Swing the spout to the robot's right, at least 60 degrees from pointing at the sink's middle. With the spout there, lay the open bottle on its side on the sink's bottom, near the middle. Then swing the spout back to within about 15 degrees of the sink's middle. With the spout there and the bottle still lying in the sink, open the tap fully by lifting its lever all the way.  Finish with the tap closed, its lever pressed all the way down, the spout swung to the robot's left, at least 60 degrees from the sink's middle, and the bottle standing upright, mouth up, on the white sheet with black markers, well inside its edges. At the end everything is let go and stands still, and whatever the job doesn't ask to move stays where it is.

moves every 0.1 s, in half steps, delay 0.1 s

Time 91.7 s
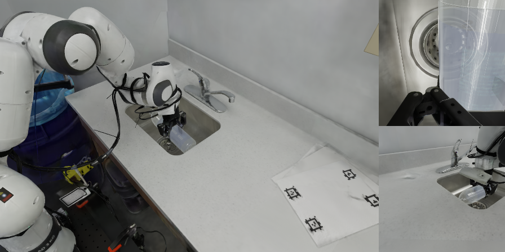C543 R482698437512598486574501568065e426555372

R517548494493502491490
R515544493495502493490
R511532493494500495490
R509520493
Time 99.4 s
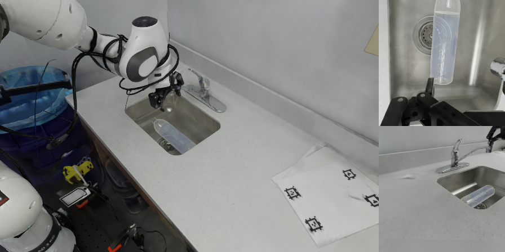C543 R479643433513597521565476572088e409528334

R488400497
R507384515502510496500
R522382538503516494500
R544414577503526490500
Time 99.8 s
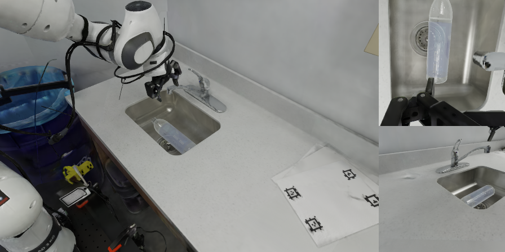C543 R479629436515596523567473569088e407527332

R561450607501532488500
R577486635501538488500
R587512654501542488500
R593536652501538490500
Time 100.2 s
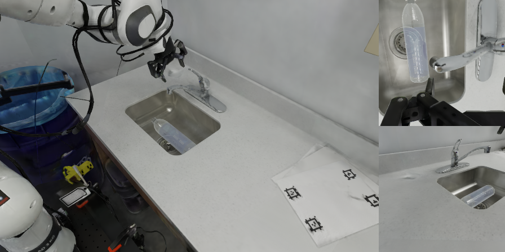C543 R487620451525594522576466556088e410530339

R596548645499534490500
R596562618499524494500
R595566596499516494500
R589544571496510496500
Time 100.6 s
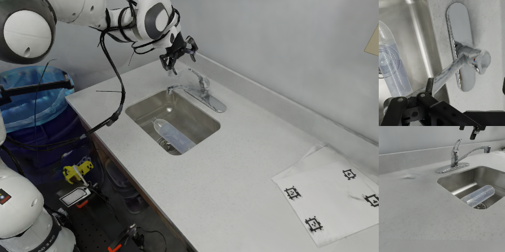C543 R497628469531593520581464546088e419538355

R585518555496506496500
R578490544
R573470538
R567468533
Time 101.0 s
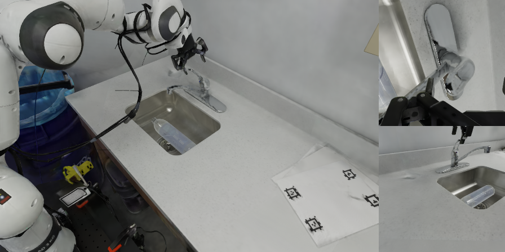C543 R508628476534592518582462543088e425547364

R565472531
R559482530
R555488530
R542496522
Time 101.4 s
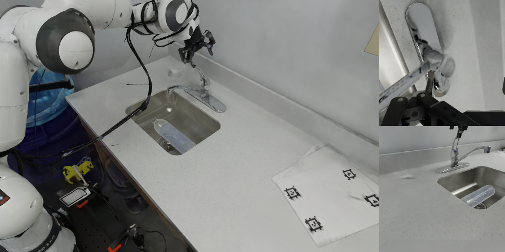C543 R514624479534592517582462542088e427551367

R528502517
R521506512
R521504512
R521504512504494500500
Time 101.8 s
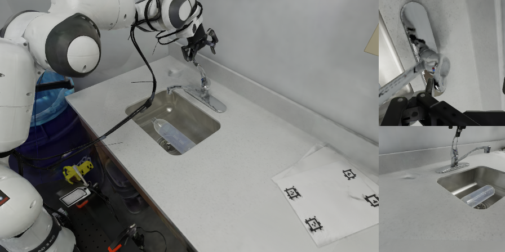C543 R515624480533593516582463543088e429553369

R521504512
R521504510
R521502510
R521502510
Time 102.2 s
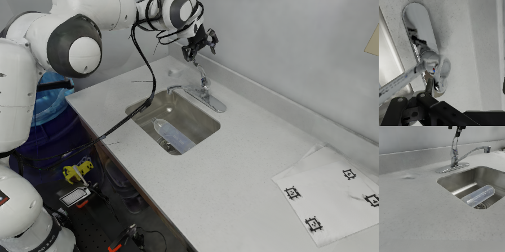C543 R515624480532593516582464544088e429553369

R521502510
R521502510
R521502510
R521502508
R498510498
R477518486
R445530468
R413538447
R394536433
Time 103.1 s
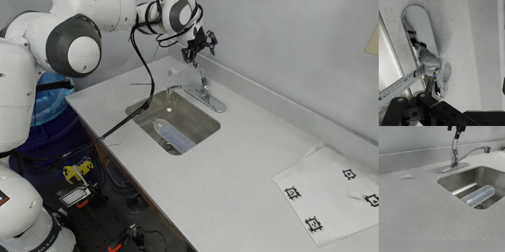C543 R513628481532593519581462545088e427551368

R387528422
R394522421
R406520420
R415526423
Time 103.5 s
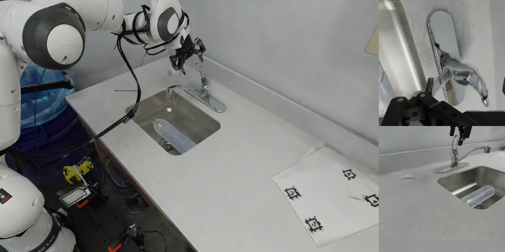C543 R500633476532593519581463545088e422545363

R421532426
R429536430
R433542433
R440542438
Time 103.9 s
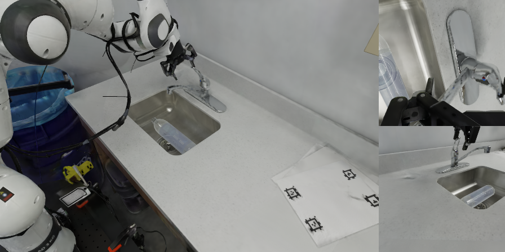C543 R492637471532593520581462545088e419540359

R448540442
R459528452
R468516459
R476506463
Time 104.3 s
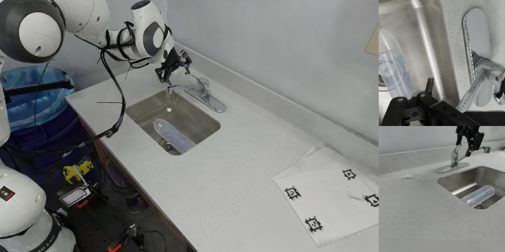C543 R489641468532593519581463545088e417539358

R479502466
R479500466
R479502468
R481506472
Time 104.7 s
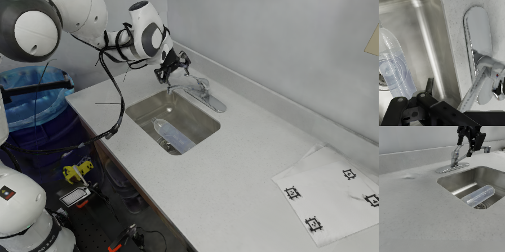C543 R488640466533592519581461544088e416538356

R486512480
R493514487
R498514496
R500514498
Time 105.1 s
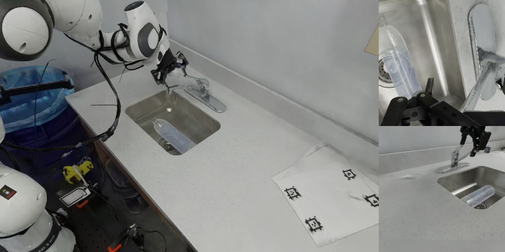C543 R486640464533592520581461544088e415536354

R500514498
R500514498
R500514498
R500514498
R500514498
R500514498
R500514498
R500514498
R506492501
R510470505
R504436496
R497402488
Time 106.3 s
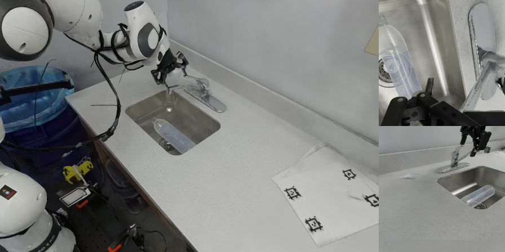C543 R486639463533593518581462544088e414536353

R489390455499494506500
R480390422501486510500
R476420385500476516500
R479448355500470518500
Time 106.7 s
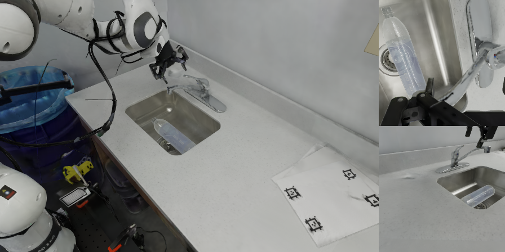C543 R485629455530594517581465547088e412532345

R482476345500466520500
R481494347502466520500
R481524390505472515500
R483548430507478509500
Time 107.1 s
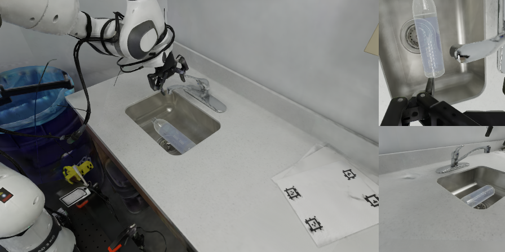C543 R483632432517597517578476557088e408527333

R482562478508484503500
R485570512508488501500
R477542548510490499500
R466514579510490499500
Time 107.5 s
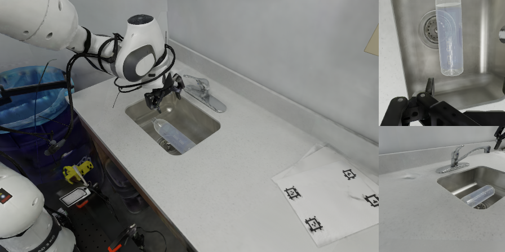C543 R479645426514598517577478561088e408527331

R449490607510490499500
R439476626512492501500
R441470643512494501500
R450470652510494501500
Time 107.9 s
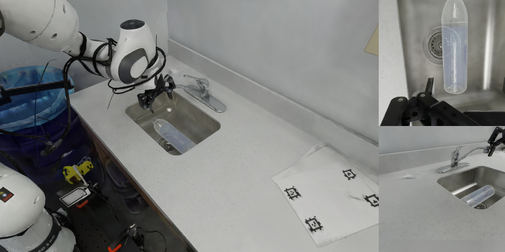C543 R469647436513597519574478564088e408528336

R465472663510494501500
R474474670508494501500
R490476674506494503500
R502476675506494503500
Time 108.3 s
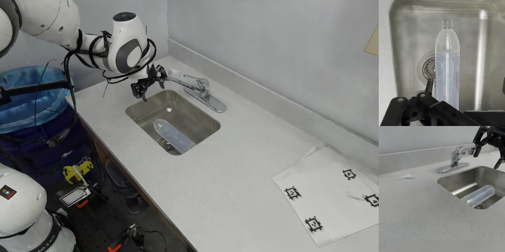C543 R462646454512597521572477565088e410531345

R518476675504494502500
R528478676504494502500
R537480665504496502500
R542480655506496501500
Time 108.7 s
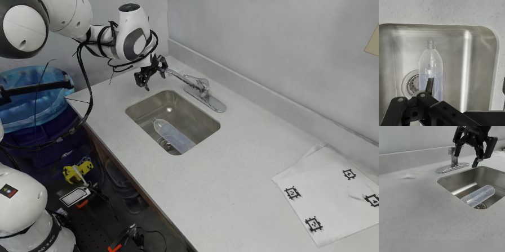C543 R464646472512597521570477567088e413538357

R544480639506496501500
R543478625506496503500
R532476598506496503500
R523476573506496503500
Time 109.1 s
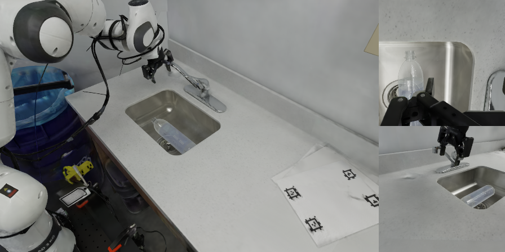C543 R469647486512597521570476568088e416545367

R507476531506496503500
R494474497506496505500
R485478454504498502500
R478486417502498500500
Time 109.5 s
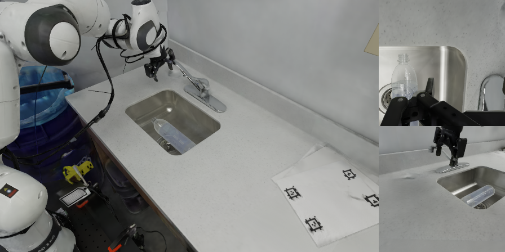C543 R469649485512597520570478568088e417546367

R489506392499502494500
R501526377495506487500
R513544377492508481500
R516554381490510479500
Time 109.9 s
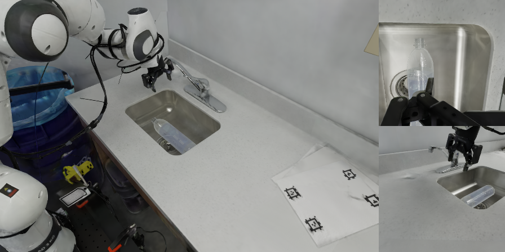C543 R469655469517598514571478567088e415542363

R515558389490510477500
R517558395490510477500
R518556401490510477500
R520554408492508479500
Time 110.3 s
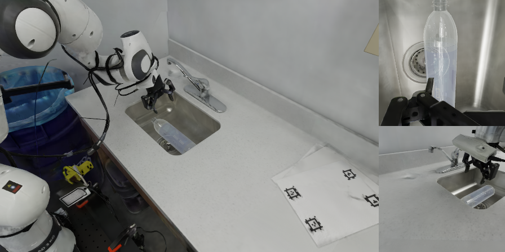C543 R472670449528596502573477565088e413540361

R519540428494506481500
R517530448497506486500
R514510481501502490500
R511494507505500494500
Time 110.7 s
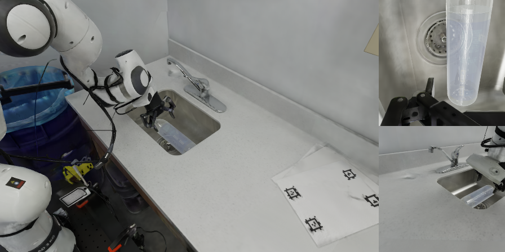C543 R474678435535594495574476563088e411540361

R511484525507498495500
R513480531508496497500
R513480533508496497500
R513480531506496497500
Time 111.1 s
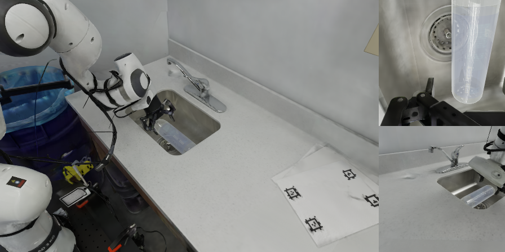C543 R474678434535593495574475562088e411540361

R511482527504496496500
R510486521
R507490515
R503496506
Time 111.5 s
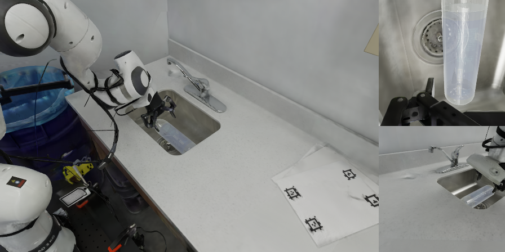C543 R475676438537593498573473563088e411540362

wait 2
R498504498
R498504498
R498504498
R500504496
R500502496
hold
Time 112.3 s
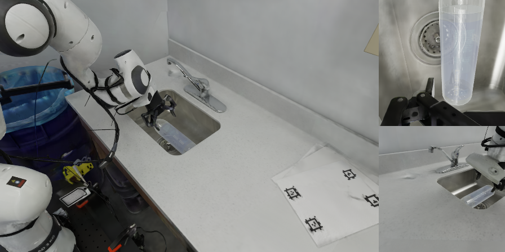C543 R475676438537593498573473563088e411540362

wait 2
R506504503495500508500
R512508505489500513500
R521514510479500524500
R528520519472498533500
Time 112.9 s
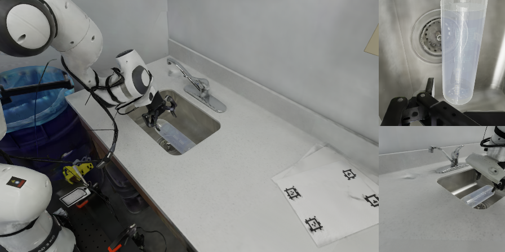C543 R476677437534594494573478565088e413541363

R530522525474498534500
R527524529477498532500
R520544522485500525500
R511560515492500517500
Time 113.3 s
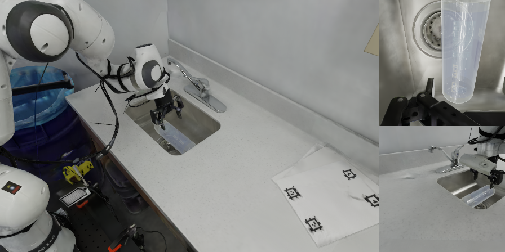C543 R482678439522596482574495567088e417546367

R510584505497502512500
R508598499499502510500
R508596501501502508500
R508588503503502508500
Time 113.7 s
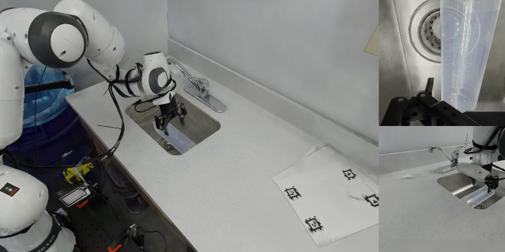C543 R484690437520596479574499567088e421553373

R506574505505502509500
R504560504505502507500
R502552504507502507500
R500548504507502507500
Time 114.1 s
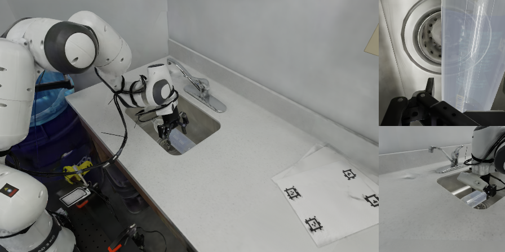C543 R485700435520596478574500568088e423558376

R499536506505502507500
R497524508505504507500
R497514512505504507500
R497506514507504507500
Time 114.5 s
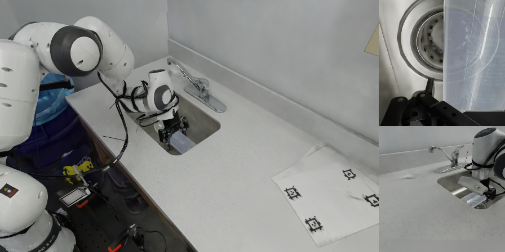C543 R486704434520596478574500568088e424560378

R495506514507504507500
R495506512505502507500
R495506510505502507500
R495506506
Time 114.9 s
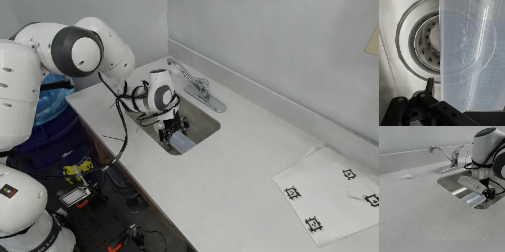C543 R485704435518596480574500567088e425561378

R498504504
hold
hold
hold
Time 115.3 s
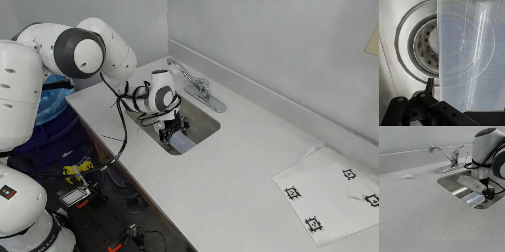C543 R485704436516597481575500567088e426561377

hold
hold
hold
hold
R500500498498500498460
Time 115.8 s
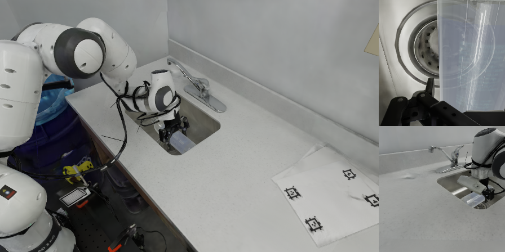C543 R485704436516597481575500567088e426561377

R500500498498500498460
R500500498498500498460
R500498500498500498460
R500500498498500500460
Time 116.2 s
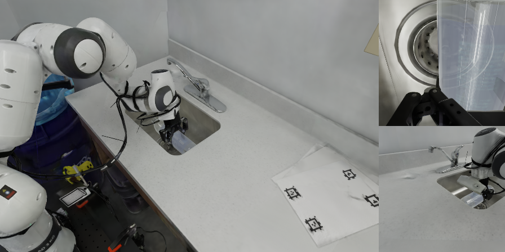C543 R485704436516597481575500567065e426561377

R498502496498500500460
R498502496498500500460
R498502496498500500460
R498502496
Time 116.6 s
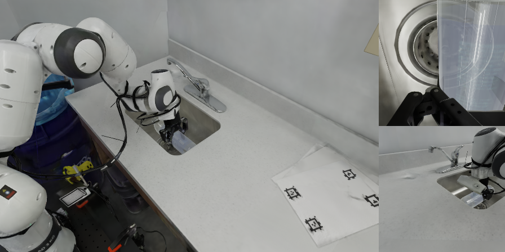C543 R485704436516597481575500567065e426560376

R498502496
R498502496
R500502496
R498476498502500502490
R498452498504500504490
R494412501515500514490
R491372505524500523490
R487332507533502528490
R487300507537502528490
R488280497536504524490
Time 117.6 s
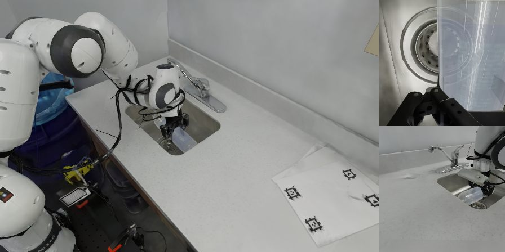C543 R485693439505600492575501566065e427554370

R485276490532506517490
R481278486529506513490
R479282486527506511490
R494290477531510511490
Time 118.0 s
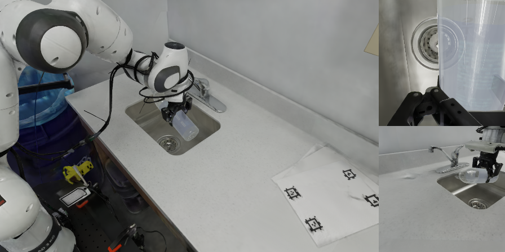C543 R485668440497600506578499563065e425541356

R511296467533514509490
R554330441540524506490
R589362417544532503490
R615396399546538499490
